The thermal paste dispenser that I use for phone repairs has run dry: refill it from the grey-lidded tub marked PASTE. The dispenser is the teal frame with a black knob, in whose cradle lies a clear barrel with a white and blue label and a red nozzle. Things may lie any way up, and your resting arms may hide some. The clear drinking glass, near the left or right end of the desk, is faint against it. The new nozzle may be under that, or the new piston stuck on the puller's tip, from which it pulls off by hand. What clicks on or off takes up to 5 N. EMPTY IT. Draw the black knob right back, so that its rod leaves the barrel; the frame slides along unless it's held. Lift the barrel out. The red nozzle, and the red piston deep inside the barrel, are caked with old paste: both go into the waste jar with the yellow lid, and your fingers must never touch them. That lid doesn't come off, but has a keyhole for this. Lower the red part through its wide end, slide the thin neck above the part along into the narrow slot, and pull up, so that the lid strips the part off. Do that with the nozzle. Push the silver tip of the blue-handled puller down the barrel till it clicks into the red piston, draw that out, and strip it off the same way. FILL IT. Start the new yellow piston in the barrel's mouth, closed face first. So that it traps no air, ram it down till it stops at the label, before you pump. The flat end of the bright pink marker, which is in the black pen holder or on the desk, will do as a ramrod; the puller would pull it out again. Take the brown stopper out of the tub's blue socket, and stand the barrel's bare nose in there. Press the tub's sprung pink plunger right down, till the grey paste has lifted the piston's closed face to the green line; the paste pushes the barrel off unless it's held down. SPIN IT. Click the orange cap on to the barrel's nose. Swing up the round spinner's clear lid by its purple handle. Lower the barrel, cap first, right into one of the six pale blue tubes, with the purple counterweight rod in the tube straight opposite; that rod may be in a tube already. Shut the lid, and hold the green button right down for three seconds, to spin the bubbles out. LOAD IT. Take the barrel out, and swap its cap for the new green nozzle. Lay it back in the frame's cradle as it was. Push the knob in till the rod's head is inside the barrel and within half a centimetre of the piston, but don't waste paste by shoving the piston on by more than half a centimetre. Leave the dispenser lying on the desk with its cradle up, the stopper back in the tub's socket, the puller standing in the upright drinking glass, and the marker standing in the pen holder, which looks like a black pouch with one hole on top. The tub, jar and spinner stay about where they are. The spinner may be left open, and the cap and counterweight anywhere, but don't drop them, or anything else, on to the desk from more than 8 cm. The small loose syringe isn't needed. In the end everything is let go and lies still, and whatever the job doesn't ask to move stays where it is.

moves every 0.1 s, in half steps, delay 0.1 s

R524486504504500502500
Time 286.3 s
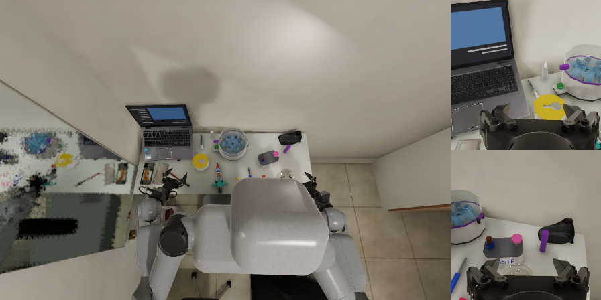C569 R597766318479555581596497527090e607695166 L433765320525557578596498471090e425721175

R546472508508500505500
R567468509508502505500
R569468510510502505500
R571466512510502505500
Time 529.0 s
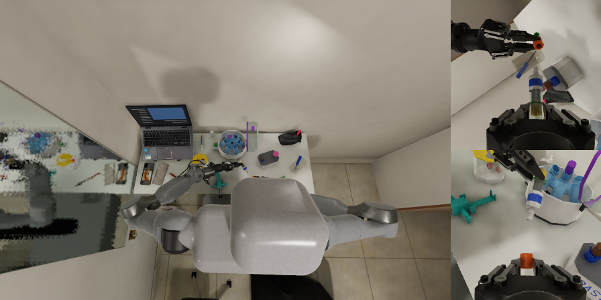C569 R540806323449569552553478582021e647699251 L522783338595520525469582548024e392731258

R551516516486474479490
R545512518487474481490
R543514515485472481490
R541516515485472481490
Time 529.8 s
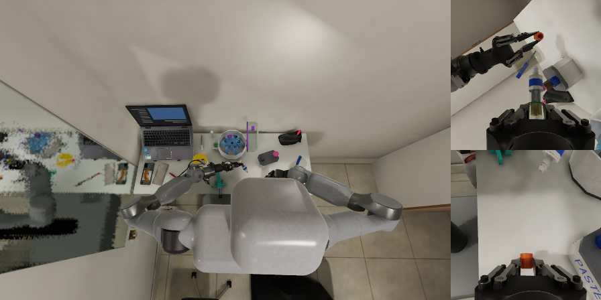C569 R556816320457589512511492599021e647696257 L522783338595520525469582548024e392731258

R517518513491484489490
R499516518
R494524506
R496530504
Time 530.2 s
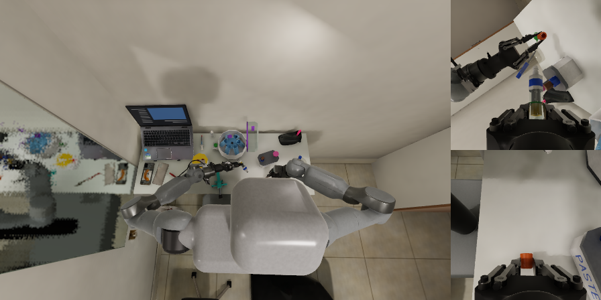C569 R560820322463593501499498600021e644699263 L522783338595520525469582548024e392731258

R496526500
R496518500
R496510502500500500518
R498504502500500500518
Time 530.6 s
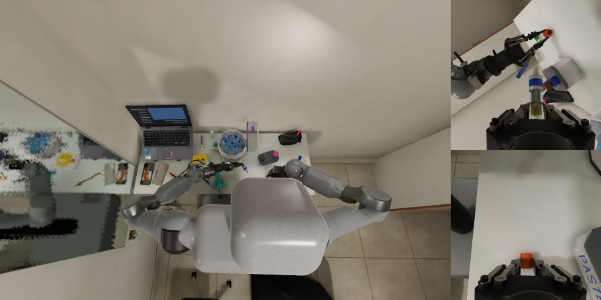C569 R560824322463593501499498600021e643701264 L522783338595520525469582548024e392731258

R498500500500500500515
R498500500500500500505
hold
hold
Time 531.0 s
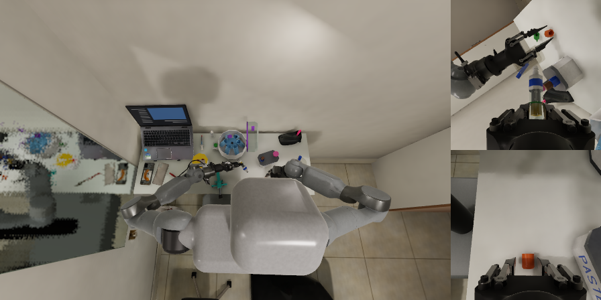C569 R560825322463593501499498600037e643701265 L522783338595520525469582548024e392731258

hold
R504474500
R508446501
R531448509502486500500
R551468512504470498500
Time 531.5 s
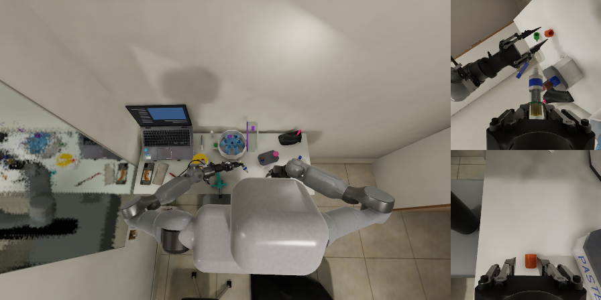C569 R560819321463593499496499600038e644698263 L522783338595520525469582548024e392731258

R565486513502466494500
R563492511502464494500
R561494513502464496500
R561494511502466496500
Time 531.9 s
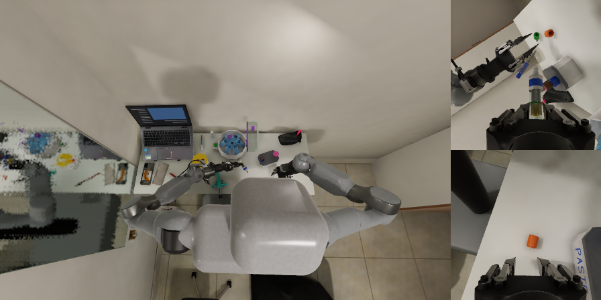C569 R570816321466593491469498595038e646694263 L522783338595520525469582548024e392731258

R557494511502468494500
R550496508502474496500
R537496509502478498500
R526498506500488496500
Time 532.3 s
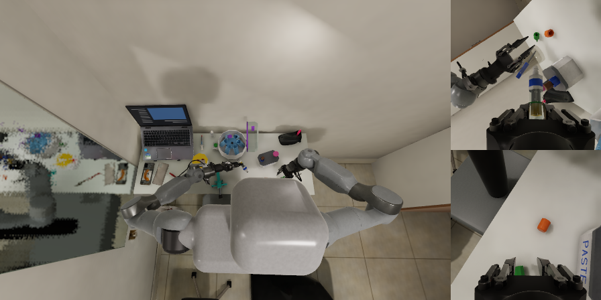C569 R579816322471594485448498585038e646693263 L522783338595520525469582548024e392731258

R520496506500492498500
R518496503500488500500
R520498506500490498500
R516498505502492498500
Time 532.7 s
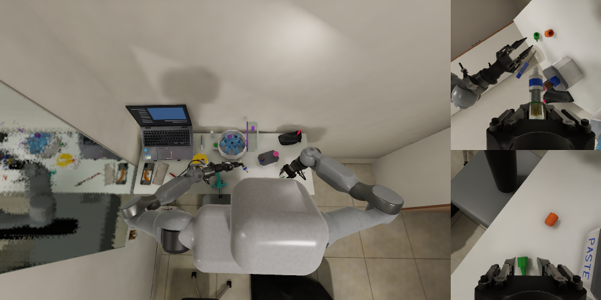C569 R583815322473595482441499581038e646692263 L522783338595520525469582548024e392731258

R512498503502490498500
R514496503500492498500
R514496503500492500500
R512498505500492500500
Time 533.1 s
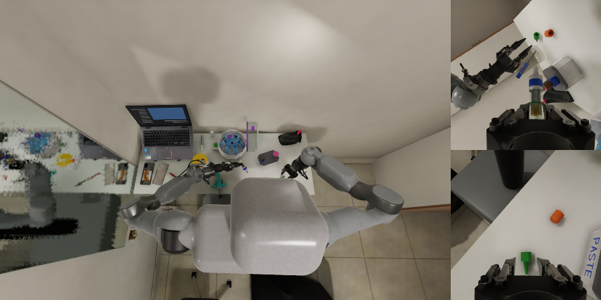C569 R585815321475595481436499577038e646692263 L522783338595520525469582548024e392731258

R508498505
R504498504
hold
hold
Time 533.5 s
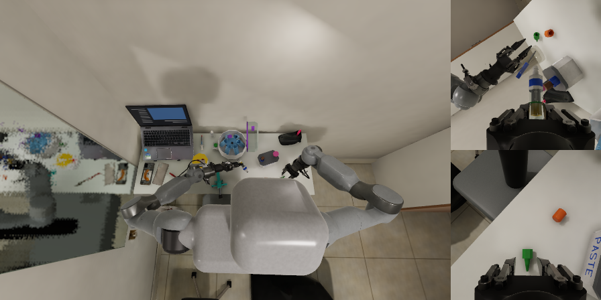C569 R587815322476595480434499575038e646692264 L522783338595520525469582548024e391731257

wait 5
R496516500 L488492497504490500490
R490530497502502500500 L474486494508480503490
R487544491 L459478481512474503490
R487548487 L454470478514468503490
R491536489 L452470474514466503490
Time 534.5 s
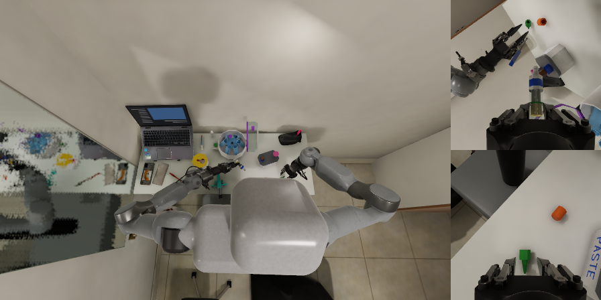C569 R585820322476595482434498576038e645694265 L516780338590520539462579548024e388728252

R493524491 L454468472516468501490
R498512496500500500462 L452468474516468503490
R498506496498500500462 L452470476514466503490
R498502498500500500474 L454468476514466503490
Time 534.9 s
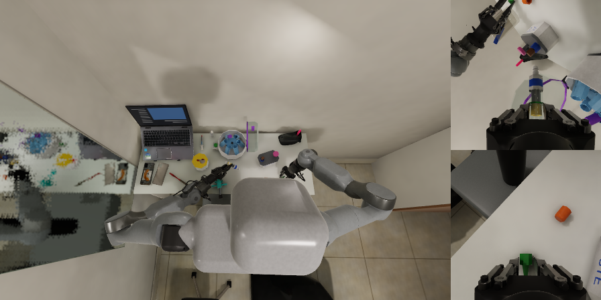C569 R584825321476595481434498575026e644696266 L504774335576516564447572545024e382721242

R498502498500500500481 L452470476514466503490e505498438
R500502498500500500482 L473482482508482501490e506502452
R500502496500500500482 L495496490
R496476498498502502490 L500494502
